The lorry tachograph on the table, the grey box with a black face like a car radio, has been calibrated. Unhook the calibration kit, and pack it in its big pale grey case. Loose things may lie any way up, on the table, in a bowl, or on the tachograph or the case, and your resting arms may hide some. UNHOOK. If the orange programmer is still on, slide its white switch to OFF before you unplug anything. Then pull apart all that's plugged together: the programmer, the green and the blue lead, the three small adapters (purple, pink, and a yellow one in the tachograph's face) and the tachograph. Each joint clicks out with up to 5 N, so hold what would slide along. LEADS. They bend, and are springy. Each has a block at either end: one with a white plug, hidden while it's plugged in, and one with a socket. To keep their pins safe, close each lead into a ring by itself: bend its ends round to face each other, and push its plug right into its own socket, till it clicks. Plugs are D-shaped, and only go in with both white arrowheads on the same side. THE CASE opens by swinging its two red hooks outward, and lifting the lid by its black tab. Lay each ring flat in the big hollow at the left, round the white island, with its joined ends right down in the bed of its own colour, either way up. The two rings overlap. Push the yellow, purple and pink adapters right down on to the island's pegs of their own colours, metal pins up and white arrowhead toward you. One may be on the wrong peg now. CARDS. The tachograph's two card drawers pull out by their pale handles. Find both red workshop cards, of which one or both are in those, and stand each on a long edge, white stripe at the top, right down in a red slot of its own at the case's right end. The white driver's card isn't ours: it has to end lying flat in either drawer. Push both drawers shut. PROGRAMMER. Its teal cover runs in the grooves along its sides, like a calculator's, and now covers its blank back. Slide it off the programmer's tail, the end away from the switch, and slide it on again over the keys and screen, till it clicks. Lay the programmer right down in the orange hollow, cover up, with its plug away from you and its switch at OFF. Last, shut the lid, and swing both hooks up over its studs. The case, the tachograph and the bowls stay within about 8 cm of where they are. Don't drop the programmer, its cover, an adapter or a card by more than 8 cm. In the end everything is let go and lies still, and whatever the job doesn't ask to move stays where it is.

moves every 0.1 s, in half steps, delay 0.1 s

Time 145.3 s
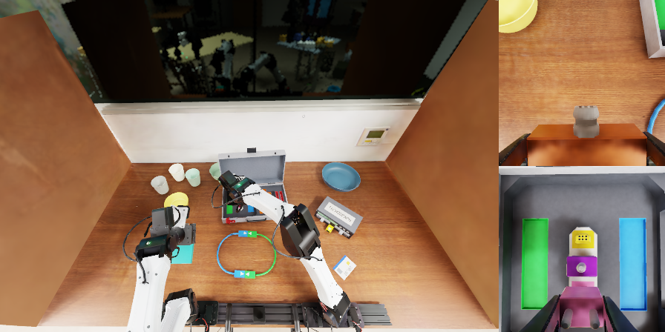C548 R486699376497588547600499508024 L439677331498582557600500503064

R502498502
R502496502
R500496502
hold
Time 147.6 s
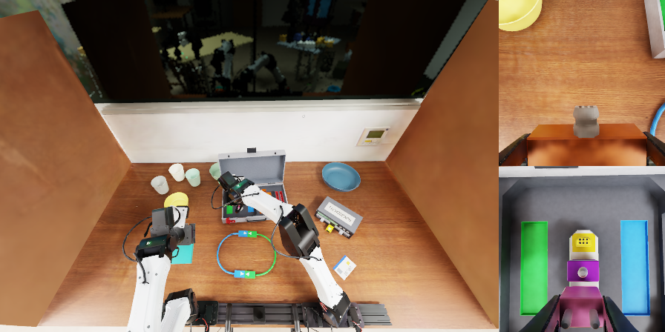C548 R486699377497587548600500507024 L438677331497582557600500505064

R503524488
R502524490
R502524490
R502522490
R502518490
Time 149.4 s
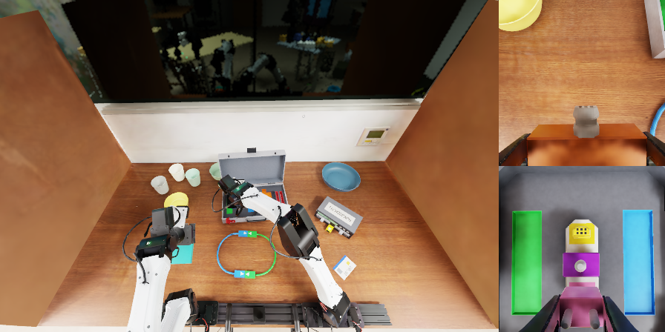C548 R486703375498588547600499507024 L438677331497582557600500505064

R500510500
R500508500
R500506500
hold
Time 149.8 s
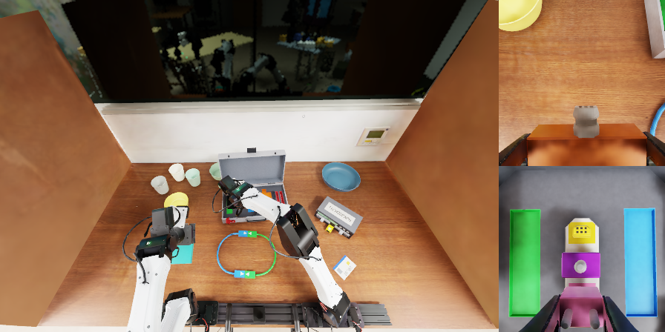C548 R486704375498588547600499507024 L438677331497582557600500505064

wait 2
R502510498498500498507
R504520494496500498500
R506528492494500496500
R507532488492498496500
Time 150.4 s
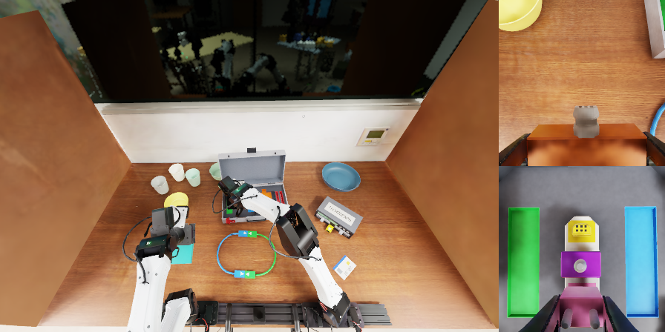C548 R486706375498588547600498507024 L438677331497582557600500505064

R506524490494498496500
R509528488492498496500
R509530486490498494500
R511532484490498494500
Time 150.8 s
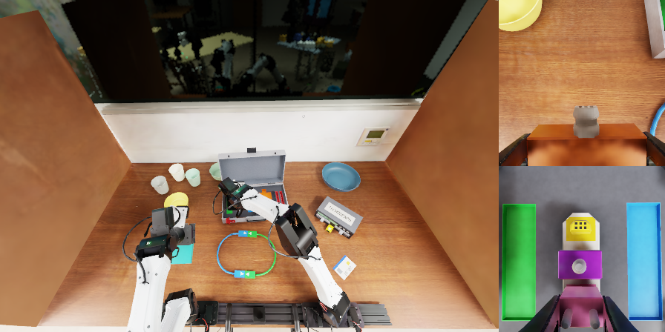C548 R486707375498588547600498507024 L438677331497582557600500505064

R509532486492498496500
R506536490492498496500
R504538492494498498500
R502538496496500498500
R504538494
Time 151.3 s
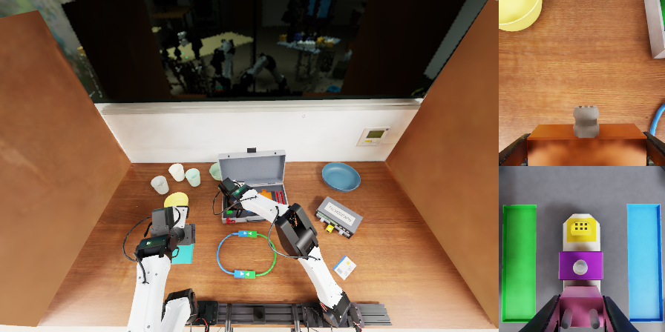C548 R486707375499588548600498507024 L438677331497582557600500505064

R504538494494498498500
R504538494492498500500
R504538494492498500500
R504540494492498500500
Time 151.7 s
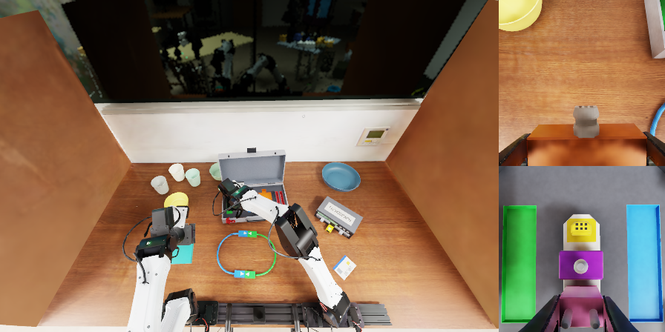C548 R486707375499588548600497507024 L438677331497582557600500505064

R504540494492498500500
R504540494492498498500
R504540494492498498500
R502518498496500500514
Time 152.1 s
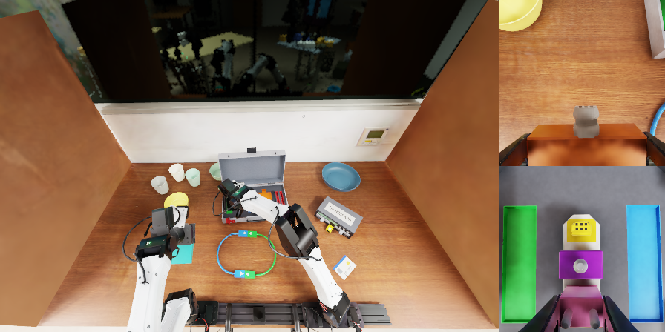C548 R486707375499587549600498507024 L438677331497582557600500505064

R500498500502500500514
R500494498500500500508
R498484502
R498484502
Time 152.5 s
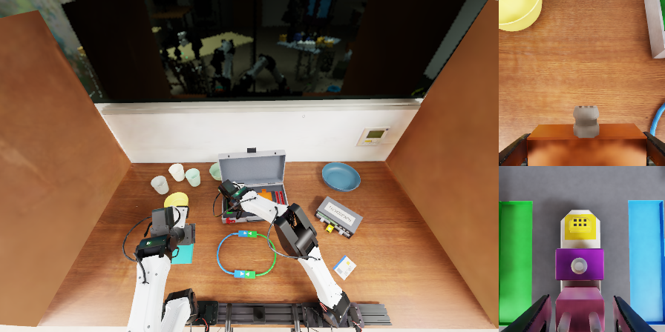C548 R486709375499588548600497507037 L438677331497582557600500505064

R498484502
R498484502
R498484502
R498484502
R498484502
R498484502
R498484502
R496484504
R496484504
R496484504
R498488504
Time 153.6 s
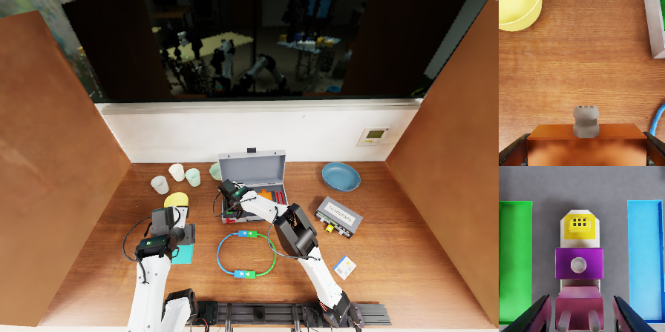C548 R486709375499588548600497507037 L438677331497582557600500505064

R498490502
R498492502
R500492502
R500492500
R500494500
R500494500
R500494500
hold
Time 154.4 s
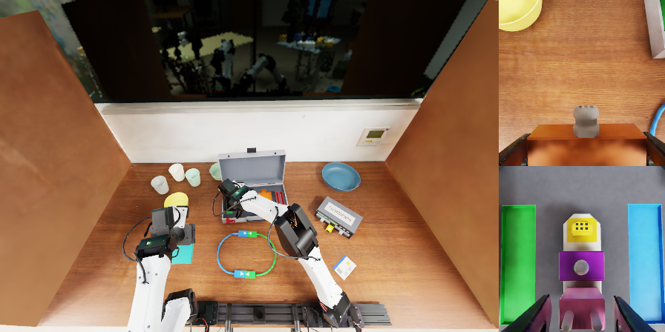C548 R486708375499587549600498507037 L438677331497582557600500505064

hold
hold
hold
R502474498
R502444498
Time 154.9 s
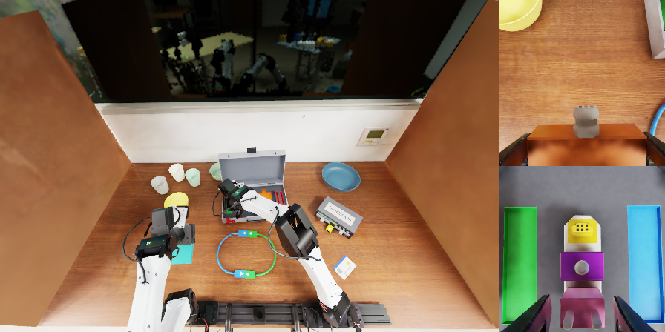C548 R486708375499588548600497507037 L438677331497582557600500505064

R508418490510490492500
R511402486523482487500
R528412467533468471500
R546440452538458456500
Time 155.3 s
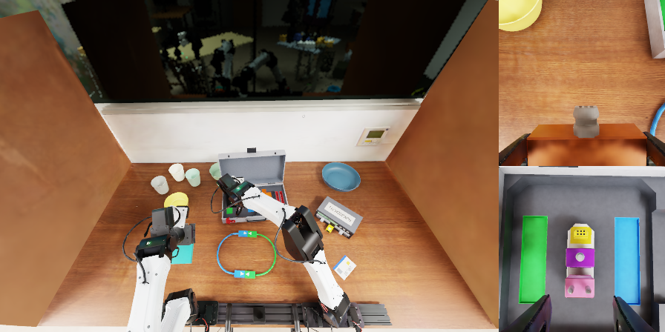C548 R487693373498584554599496511037 L438677331497582557600500505064

R558462447539454444500
R564470447539454436500
R564466449541454434500
R564460449543454434500
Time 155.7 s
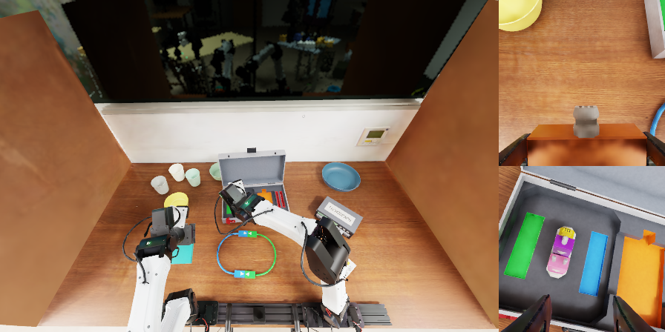C548 R493682364497570572592473530037 L438677331497582557600500505064

R562460449543454434500
R562462449541454432500
R560466449539456428500
R558470447539456426500
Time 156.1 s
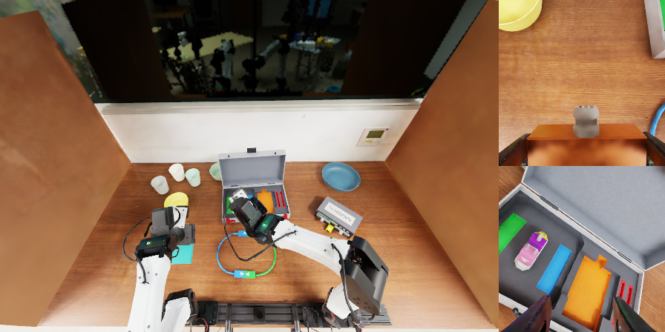C548 R500670355491549586574445539037 L438677331497582557600500505064

R554470446541454426500 L504498504500500498490
R552474446541454426500 L508498506502498494490
R549476446541454426500 L543484530505492470490
R541480446540454424500 L574474551506486448490
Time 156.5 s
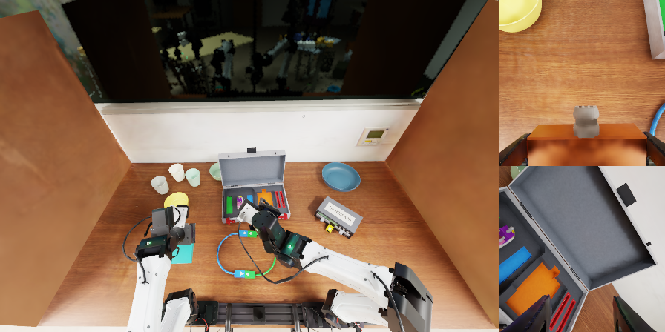C548 R510658346481529594550420534037 L439677331498582558600499505064

R528482453539452426500 L599462567507480428490
R518482463539450428500 L607448575510474418490
R494508498527462443500 L611440575510472414490
R475530529514474457500 L611442571506472412490
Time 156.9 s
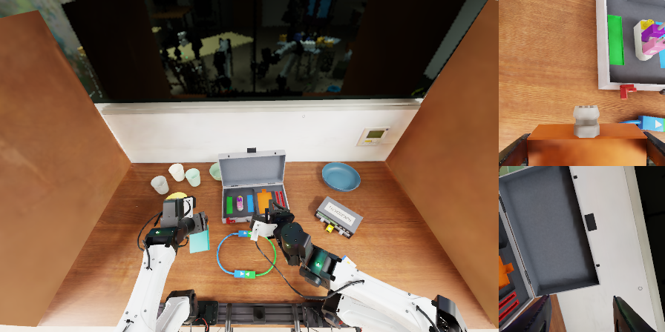C548 R517647339467513594521404520037 L451674342517576563595470511064

R469552531501484468500 L611444567502472410490
R475556521495488476500 L611444565500472408490
R483540511497492484500 L609448563498474408490
R490536510495494488500 L605458559494476408490
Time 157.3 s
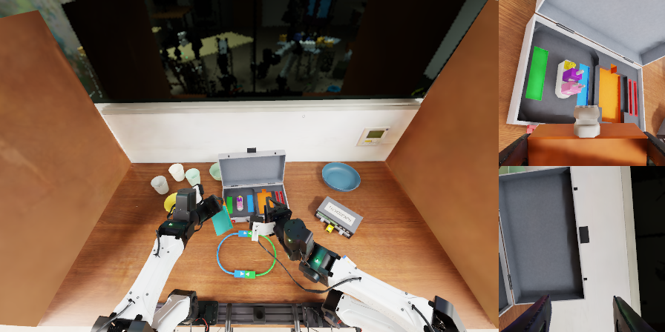C548 R515647341462512592508402516037 L468665355537558573573434515064

R492538510495496488500 L604474553488478409490
R492538510494498490500 L600490551482478411490
R494534508494498490500 L596496552480478413490
R498526504496498494500 L587494558482474415490
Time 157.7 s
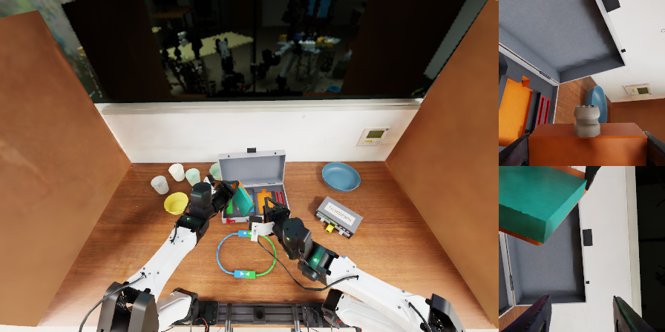C548 R514650342461514591505402517037 L486655366552531579536407513064

R500514502 L550508538481480441490
R500508500 L515520521480484465490
L496512510487488481490
L496504506492492490490
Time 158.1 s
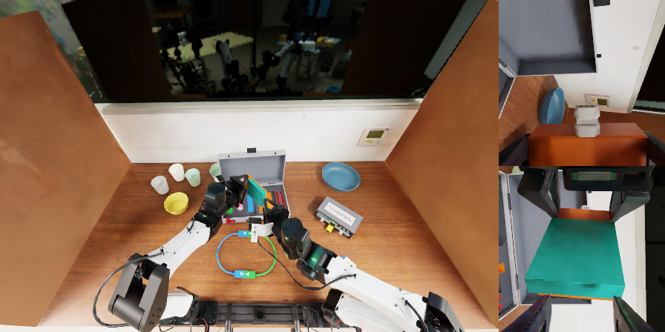C548 R514652342460516590503402519037 L495656371553521582508402520064

L498506504494496494490
L500508502494498496490
L502506502
L502506502
